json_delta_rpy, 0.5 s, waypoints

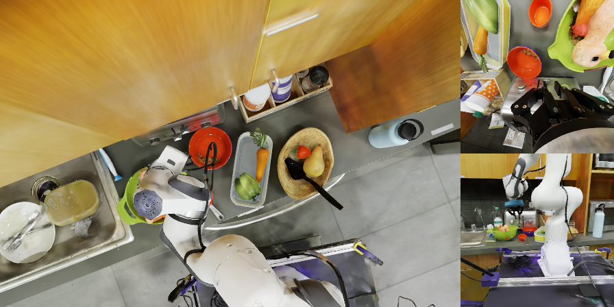R 490 241 158, 35 -14 -92, 0 99 -15, 27. Camera 406 91 1446, 4 -1 -100, -22 -98 0

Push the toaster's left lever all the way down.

{"arm": {"position": {"x": -30.9, "y": -9.5, "z": 26.3}, "rotation": {"roll": -0.5, "pitch": 0.9, "yaw": 0.0}, "grip": 1.00}}
